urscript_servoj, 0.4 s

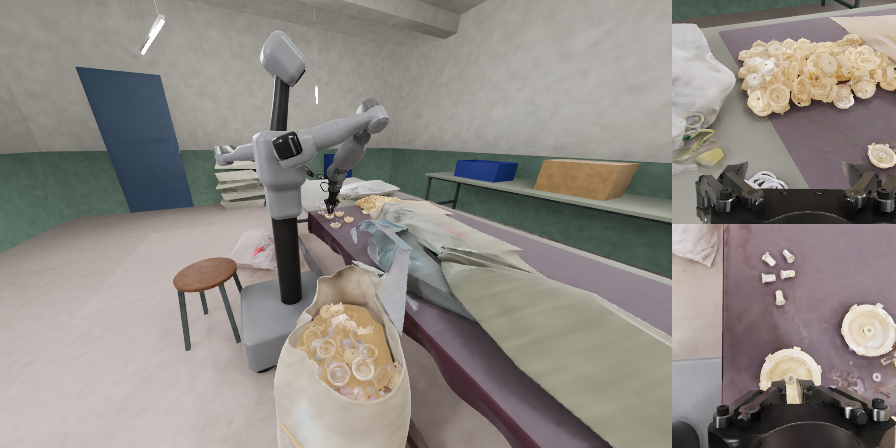R joints -131 -79 78 117 101 -26 8, 288 105 40, 1 37 -93, 100 -2 0, 10. L joints 136 -50 -109 -124 -56 33 49, 297 425 228, 72 -36 -59, -42 -91 4, 88. Camera -176 -1035 471, 38 85 -37, 91 -40 1
servoj([-2.2825, -1.3751, 1.3654, 2.0489, 1.7643, -0.4572, 0.1344]) # right
rq_move(226) # right
servoj([2.3797, -0.8673, -1.9083, -2.1588, -0.9784, 0.5679, 0.8558]) # left
rq_move(0) # left

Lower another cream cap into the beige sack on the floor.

servoj([-2.1055, -1.1816, 1.3316, 2.2131, 1.7133, -0.4902, 0.0301]) # right
rq_move(240) # right
